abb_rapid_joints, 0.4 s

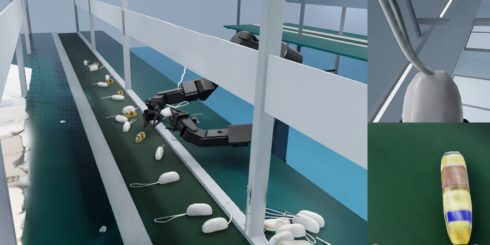R joints -28 31 14 -55 -37 56 29, 522 -262 60, 50 69 -53, 74 -66 -15, 53. L joints 30 -16 -48 68 -46 32 41, 478 -18 215, 28 -86 42, 22 -37 -90, 29. Camera 1038 1681 808, -33 -88 -34, -94 35 0
T_ROB_R: MoveAbsJ [-28.0,30.9,14.2,-54.9,-36.6,56.2,29.2], vmax, fine, tool0;
T_ROB_R: g_MoveTo 52.8;
T_ROB_L: MoveAbsJ [29.6,-16.1,-47.6,67.9,-45.7,32.4,40.6], vmax, fine, tool0;
T_ROB_L: g_MoveTo 29.4;

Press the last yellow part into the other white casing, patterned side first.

T_ROB_R: MoveAbsJ [-29.0,31.9,15.5,-54.8,-26.3,55.4,20.9], vmax, fine, tool0;
T_ROB_R: g_MoveTo 54.0;
T_ROB_L: g_MoveTo 16.4;
